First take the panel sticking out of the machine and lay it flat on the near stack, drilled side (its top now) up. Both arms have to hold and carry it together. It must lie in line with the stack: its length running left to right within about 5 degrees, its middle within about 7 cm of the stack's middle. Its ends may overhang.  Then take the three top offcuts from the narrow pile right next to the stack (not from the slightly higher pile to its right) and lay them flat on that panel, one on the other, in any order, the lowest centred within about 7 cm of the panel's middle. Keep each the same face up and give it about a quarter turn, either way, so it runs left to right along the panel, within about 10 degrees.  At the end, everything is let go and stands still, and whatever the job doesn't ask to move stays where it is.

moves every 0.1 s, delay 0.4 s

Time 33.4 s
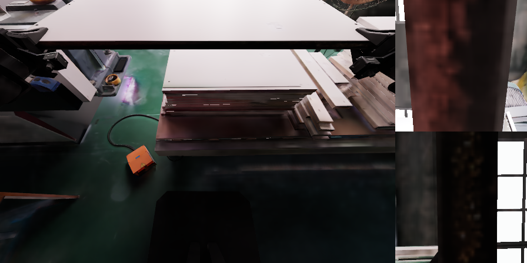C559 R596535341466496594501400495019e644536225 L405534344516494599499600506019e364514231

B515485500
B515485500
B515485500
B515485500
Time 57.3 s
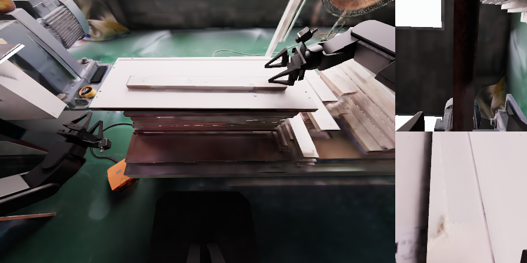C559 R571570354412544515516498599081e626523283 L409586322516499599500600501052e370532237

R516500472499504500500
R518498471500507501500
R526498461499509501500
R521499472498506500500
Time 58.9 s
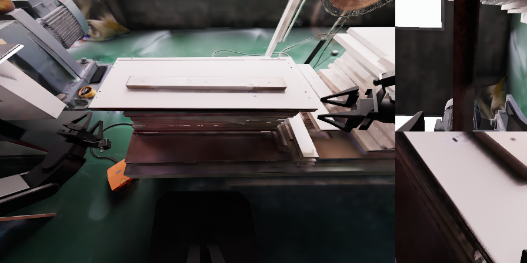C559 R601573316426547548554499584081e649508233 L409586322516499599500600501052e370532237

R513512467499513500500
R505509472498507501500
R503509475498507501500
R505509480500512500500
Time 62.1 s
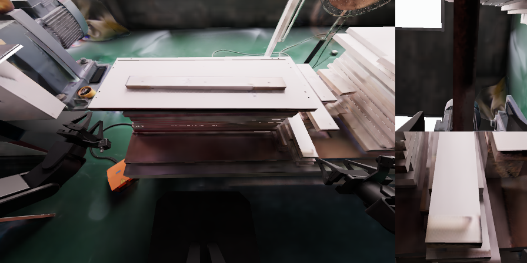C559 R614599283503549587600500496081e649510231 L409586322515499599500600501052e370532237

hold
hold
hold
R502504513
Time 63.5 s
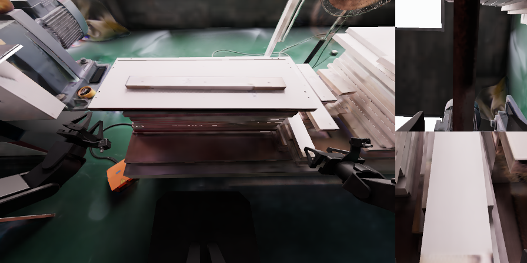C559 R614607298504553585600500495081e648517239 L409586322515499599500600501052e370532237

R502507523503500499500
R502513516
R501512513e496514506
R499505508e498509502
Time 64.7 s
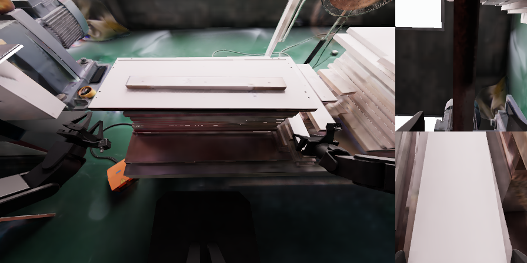C559 R615616316505551586600500495064e645527248 L409586322515499599500600501052e370532237

R499489501501499500490
R499478501503498500490
R499466499503498500490
R501455499504499500490
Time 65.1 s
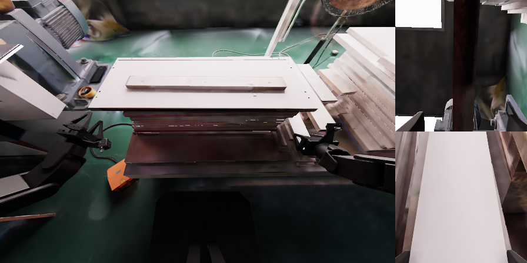C559 R615616316504551586600500495061e645527248 L409586322515499599500600501052e370532237

R500453501506500501490
R500456503506500501490
R500467505506500501490
R500472509507500500490
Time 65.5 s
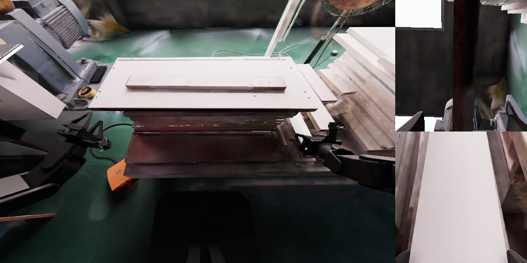C559 R614612315503552586600499497061e646525246 L409586322515499599500600501052e370532237

R500477510507500500490
R500478510506500500490
R500478510506500500490
R500478510506500500490
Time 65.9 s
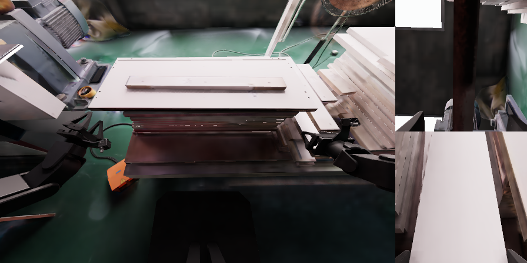C559 R614605313503552586600500497061e647519241 L409586322515499599500600501052e370532237

R502482508505500500490
R503490504
R502498500
hold
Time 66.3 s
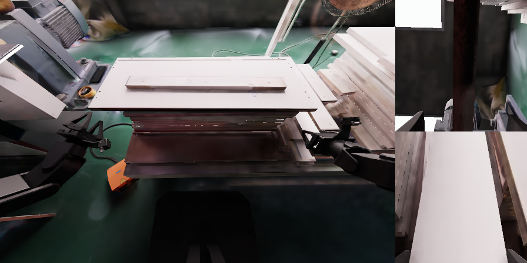C559 R614602314503549587600500497061e647518241 L409586322515499599500600501052e370532237

hold
hold
R510497500502500500490
R522494500503500500490
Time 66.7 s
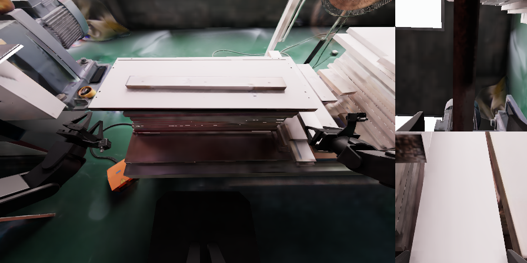C559 R615599316503547588600499497061e648517240 L409586322515499599500600501052e370532237

R532481500
R537471500500503497490
R526451502502503497490
R511438506503501498490
R490440510503496501490
R477447514503492502490
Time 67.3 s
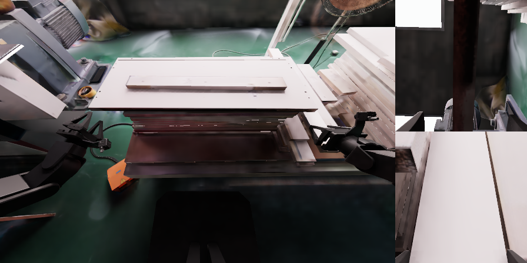C559 R621594314501548588600501498061e648511234 L409586321515499599500600501052e370532237

R470470521503488502490
R470487524502487501490
R474499524500488500490
R472503527500488501490
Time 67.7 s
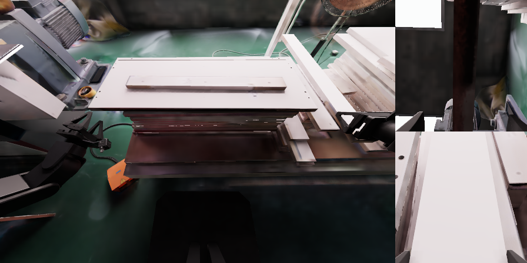C559 R624576316502547588600499499061e649502224 L409586322516499599500600501052e370532237

R472499529501487501490
R475497529502488500490
R473497529502488501490
R473499529501488501490
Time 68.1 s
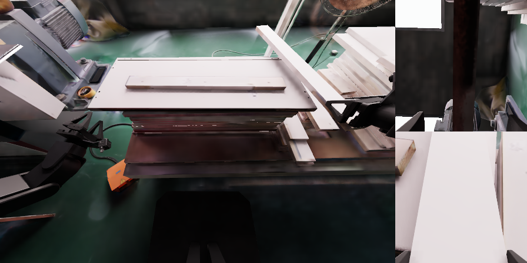C559 R610571324482547587598500520061e649504227 L409586322515499599500600501052e370532237

R474499528501489501490
R473498528501487501490
R472497529501485501490e494521527
R480497525501490502490e495518522
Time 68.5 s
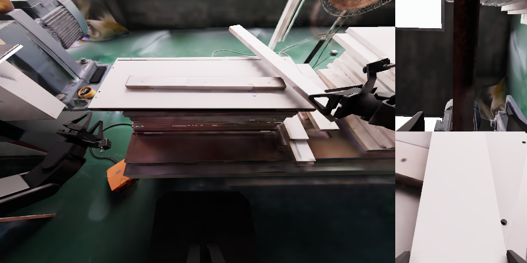C559 R600571331468546583593500537061e649509234 L409586322515499599500600501052e370532237

R481499524501490503490
R480505520499485501490
R477503525500483501490
R476498528501483502490
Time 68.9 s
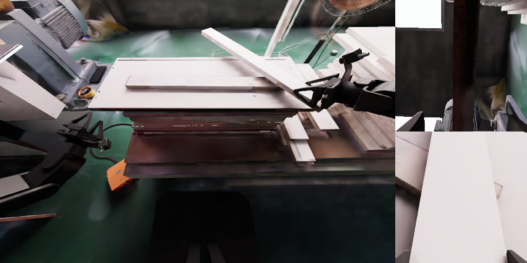C559 R589570340451546574583499555061e647514243 L409586321515499599500600501052e370532237

R480498525500484502490
R483500524499484502490
R485500522499484502490
R487500522500485502490
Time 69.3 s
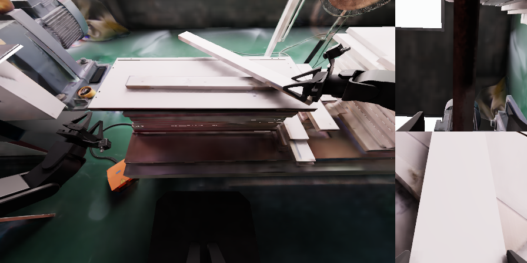C559 R582571346435546561568499573061e644519253 L409586322515499599500600501052e370532237

R487499520500484502490
R487498520499484502490
R486498520499485502490e467508542
R486497520500485503490e463508541
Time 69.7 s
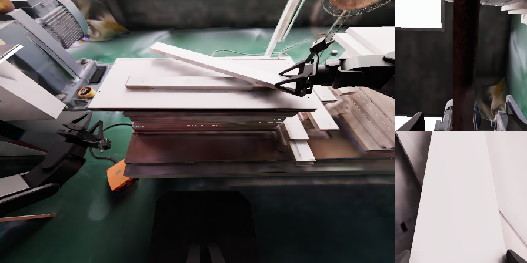C559 R574571350421546540544499590061e638522267 L409586322515499599500600501052e370532237

R487495519500487505490
R486494518499490504490
R487498514499496504490
R488502507499499503490
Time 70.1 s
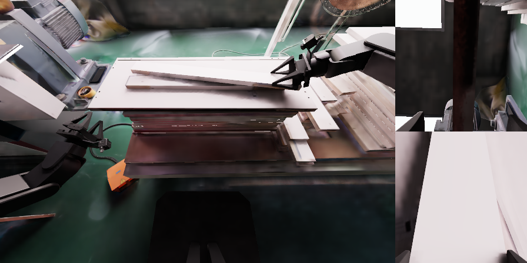C559 R571572354413548513514499599061e627524282 L409586322515499599500600501052e370532237

R492508502e491492509
R492508500e491489509
R493505499
R495506500499499500490
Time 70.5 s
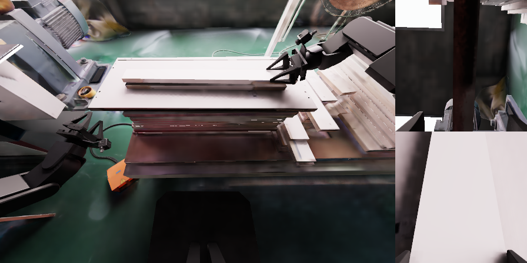C559 R569572358412547505505500600061e618525291 L409586321515499599500600501052e370532237

R495510500
R494510500
R492509500
R492508499e493497506
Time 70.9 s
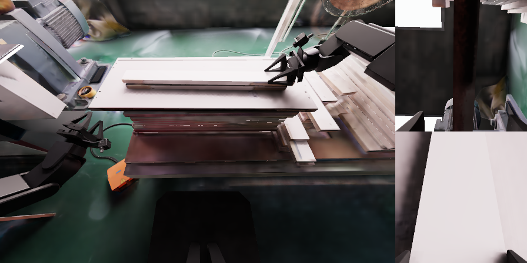C559 R569574358412547505505500600061e617522292 L409586321515499599500600501052e370532237

R492508499498499500521e493497506
R493506499498499500521
R493507499498499499520
R494509498
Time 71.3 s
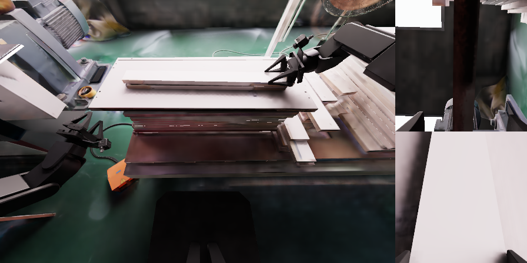C559 R569575358411546505505499600061e617522293 L409586321515499599500600501052e370532237

R495507499
R498506499
R500505499
R500504498
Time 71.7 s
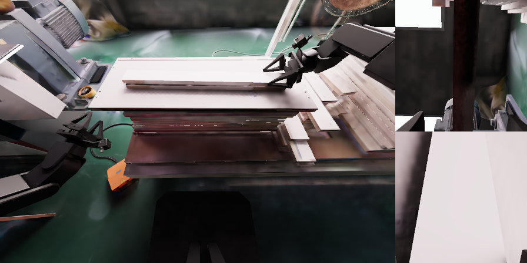C559 R568575359411546504504499600081e616521293 L409586321515499599500600501052e370532237

R499502499
hold
hold
hold
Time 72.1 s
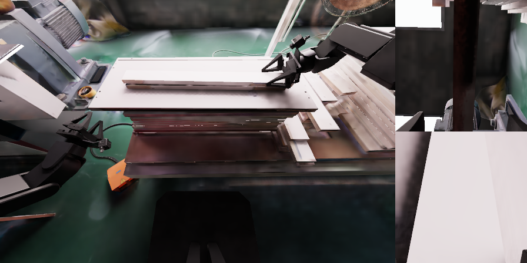C559 R567575359411546504504500600081e615521294 L409586321515499599500600501052e370532237

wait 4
R504485498500500500518
R509469496500501500518
R520472487501506501511
R532477480504510500500
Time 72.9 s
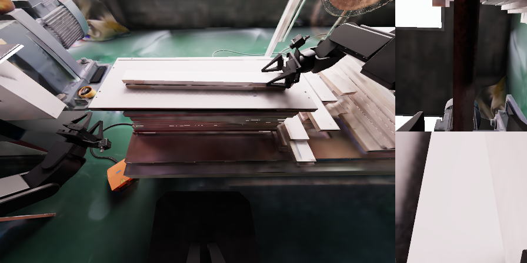C559 R567575359411546504504500600081e615521294 L409586322515499599500600501052e370532237

R540491468502511498500e548484451
R526501472499506499500e530487468
R518504469499503497500
R515490476502506500500
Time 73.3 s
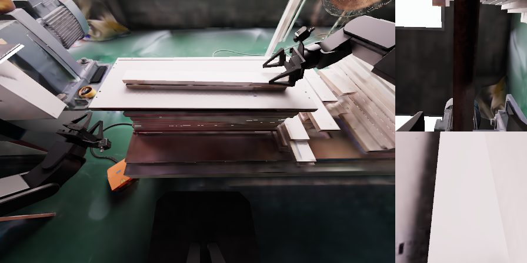C559 R568568356411546507509501600098e620519290 L409586321515499599500600501052e370532237

R525489464501508501500
R524496474501507500500
R519496472500506500500
R518499470500508500500
